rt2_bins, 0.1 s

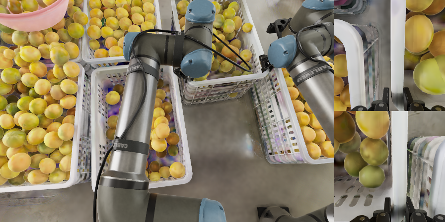R 644 -242 272, -10 -1 -99, 12 -99 0, 21. L 601 89 278, -9 -2 -100, 13 -99 1, 21. Camera 256 190 958, 29 -1 -96, -2 -100 1

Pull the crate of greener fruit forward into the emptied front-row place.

0 125 128 128 128 128 128 194 126 128 128 128 128 128 194
